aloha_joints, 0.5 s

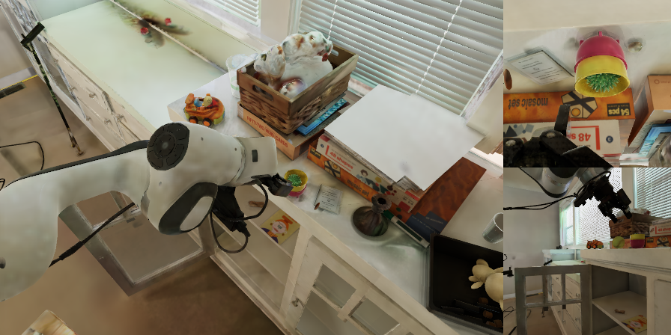R joints -15 -12 -1 -129 -2 160 3, 621 -175 503, 65 -19 -73, 29 96 2, 80. Camera 204 -373 1081, 54 34 -77, 53 -85 0
[-0.259, -0.206, -0.012, -2.254, -0.032, 2.800, 0.059, 0.92]

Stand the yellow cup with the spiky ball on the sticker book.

[-0.252, -0.216, -0.039, -2.272, 0.009, 2.848, -0.022, 0.92]
